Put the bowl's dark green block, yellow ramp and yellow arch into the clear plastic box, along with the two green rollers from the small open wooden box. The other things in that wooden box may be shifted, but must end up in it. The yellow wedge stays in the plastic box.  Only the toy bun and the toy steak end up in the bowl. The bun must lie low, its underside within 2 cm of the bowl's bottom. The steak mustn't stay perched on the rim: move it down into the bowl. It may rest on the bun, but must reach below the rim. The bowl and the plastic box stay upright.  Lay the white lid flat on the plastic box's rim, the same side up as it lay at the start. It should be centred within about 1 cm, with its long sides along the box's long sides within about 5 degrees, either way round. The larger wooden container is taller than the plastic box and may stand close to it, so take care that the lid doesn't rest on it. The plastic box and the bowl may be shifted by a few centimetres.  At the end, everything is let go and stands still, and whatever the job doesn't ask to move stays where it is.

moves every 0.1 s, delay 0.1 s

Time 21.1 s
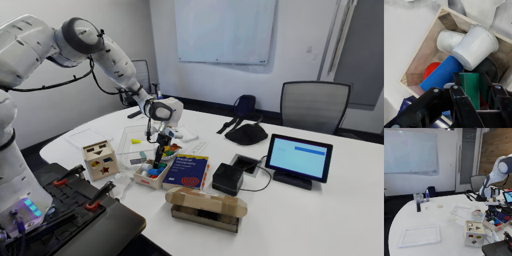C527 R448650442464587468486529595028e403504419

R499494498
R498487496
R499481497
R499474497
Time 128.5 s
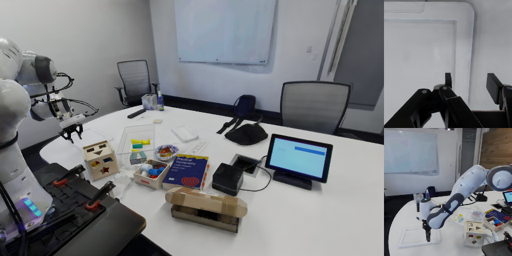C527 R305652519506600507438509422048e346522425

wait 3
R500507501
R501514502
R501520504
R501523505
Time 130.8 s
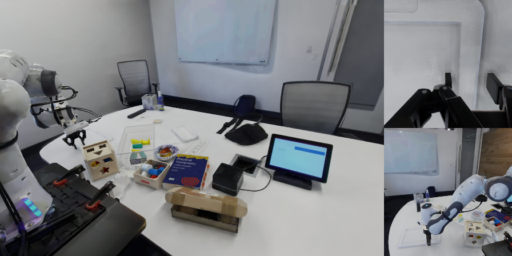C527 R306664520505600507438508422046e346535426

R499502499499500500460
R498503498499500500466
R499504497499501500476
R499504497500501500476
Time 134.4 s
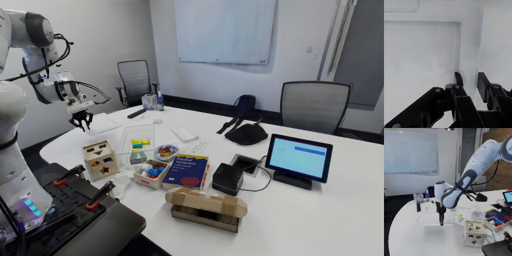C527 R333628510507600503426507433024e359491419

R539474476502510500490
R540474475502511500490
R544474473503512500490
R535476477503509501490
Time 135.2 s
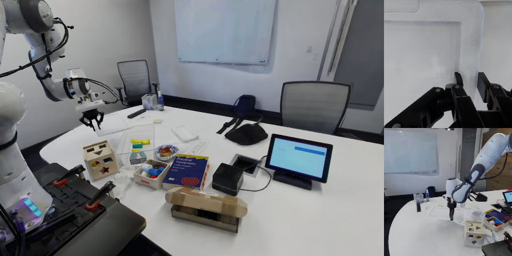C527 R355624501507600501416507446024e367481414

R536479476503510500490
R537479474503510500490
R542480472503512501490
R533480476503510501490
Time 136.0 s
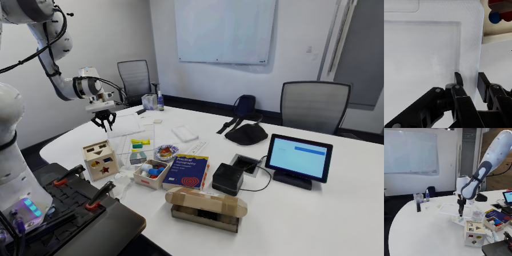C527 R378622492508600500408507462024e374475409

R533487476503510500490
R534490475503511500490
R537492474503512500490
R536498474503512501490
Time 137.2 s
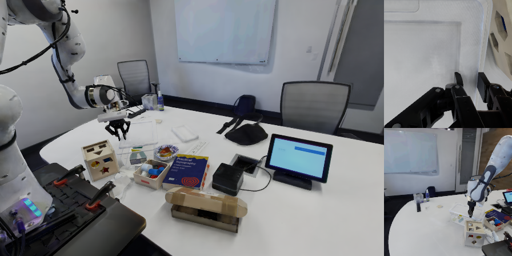C527 R399630479508600499402508479024e381476409

R501501495503502500490
R501501496502502500490
R501502496502502500490
R501499497503502500490
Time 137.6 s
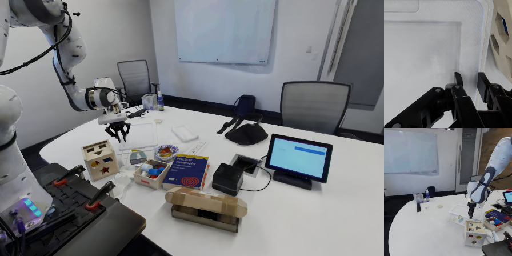C527 R399632479508600499402507479024e381477410

R502497498503502500490
R502496497502502500490
R502495496502502500490
R502495496502502500490
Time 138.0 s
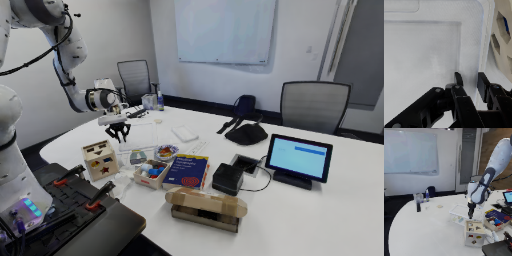C527 R398633479508600499402508479024e382478410

R502495496502502500490
R502495496
R501495496
R500494497
R500494498
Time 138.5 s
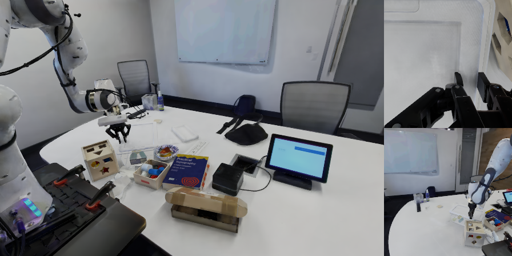C527 R399634479508600500402508481024e382478410

R499493498
R499494499
R499495499
R499498499
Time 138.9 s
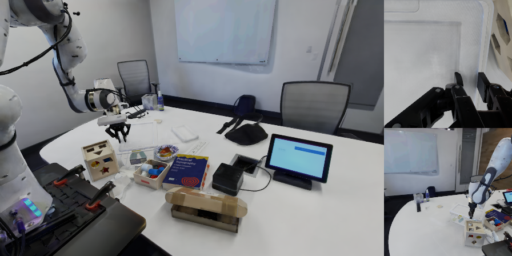C527 R399632478508600501402508482024e382477410

hold
hold
hold
hold
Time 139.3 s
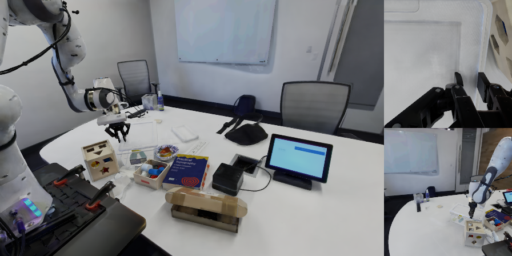C527 R399632478508600501402508481024e382476409

hold
R497502499
R495503497
R494503497
R492503496
R491503496
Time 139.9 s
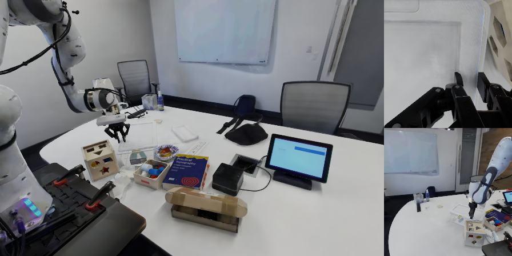C527 R398632477508600501402508481024e382476409

R492503498
R494504499
R496505501
R497505502
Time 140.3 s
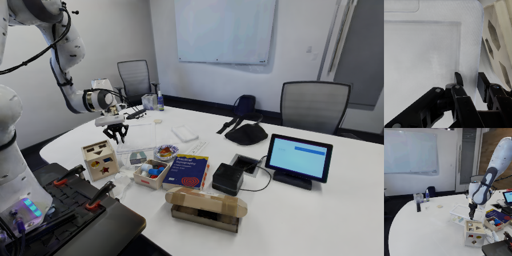C527 R397633476508600500402507481024e381476409

R498504502
R498504503
R498504503
R498504503
R498504503
R498504502
R499504502
R500504501
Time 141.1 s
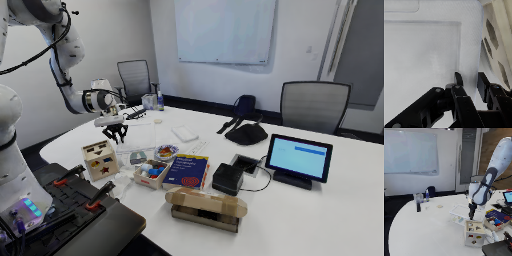C527 R396633476507600501402508481024e381476409

R502502501
R502501501
R502501501
R502501501
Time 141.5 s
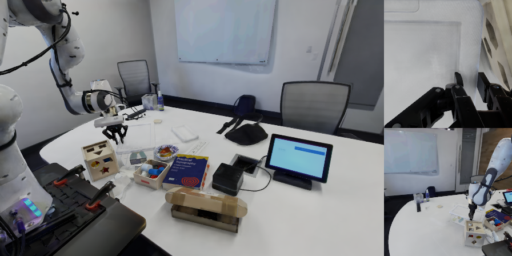C527 R396634476508600501402508481024e380476410

hold
hold
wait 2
R500500501500500500522
R500500501500500500522
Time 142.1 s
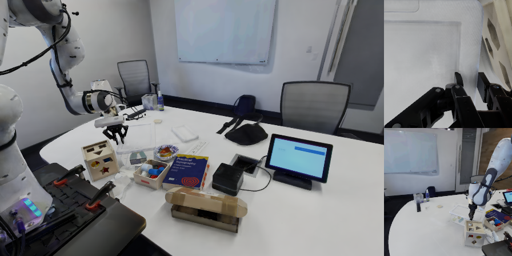C527 R396634476508600501402508481024e380477410

R499500500500500500522
R499500500500500500513
R499493498
R500487497
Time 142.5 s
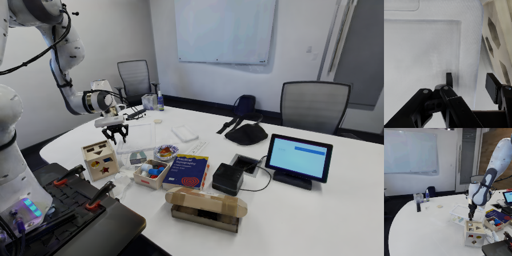C527 R396634476508600501402508481046e380477410

R499470494
R499452489
R499436481
R498426471
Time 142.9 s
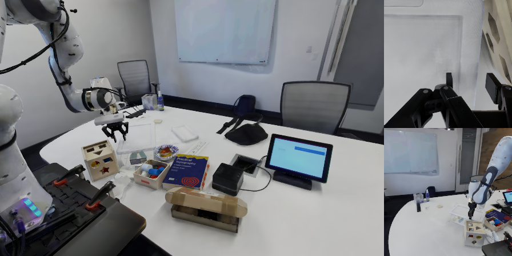C527 R396629478508600503402509481046e380474407

R498423461
R498424455
R498444460
R498464467
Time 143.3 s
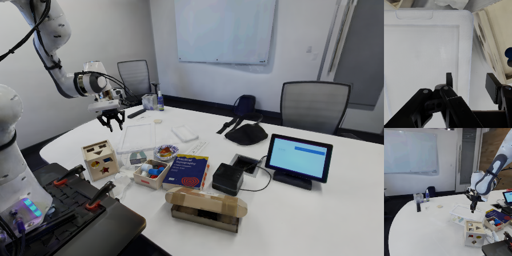C527 R396613474509600502402509483046e379463395

R499482475
R500493481498498501500
R501497485498498501500
R501496488
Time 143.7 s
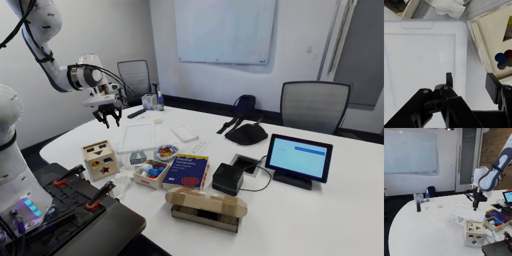C527 R396604469509600503402509483046e378458386

R501495490
R501494493
R499495496
R498497498
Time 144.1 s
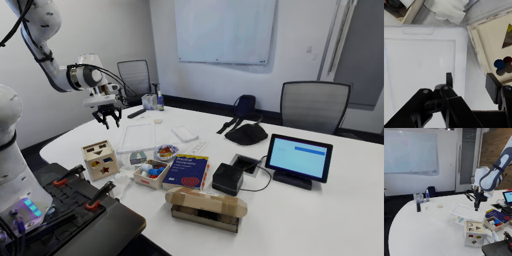C527 R396604467509600501402509481046e378457385

R497499500
R498501501
R498502502
R500502502
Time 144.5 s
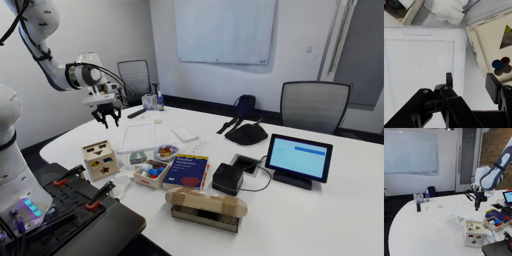C527 R396603466508600501402508481046e378456383

R500502502
R501502501
R501502501
R500502502
R500502502
R500502502
R500502502
R500502502
R500502502
R500501502
R500500502
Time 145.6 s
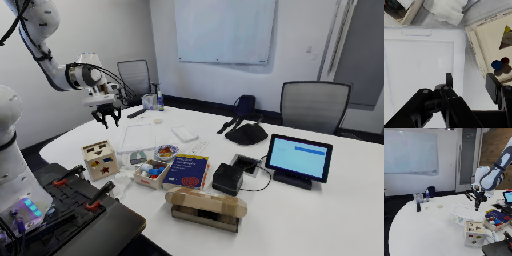C527 R396603466508600501402508481046e378456384

R500500502
hold
hold
hold
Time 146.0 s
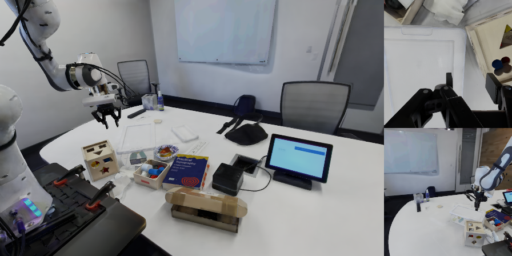C527 R396604466508600501402508481046e378456384

hold
hold
hold
hold
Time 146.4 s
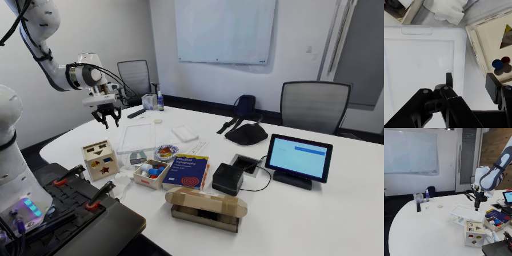C527 R396604466508600501402508481046e378457384

done
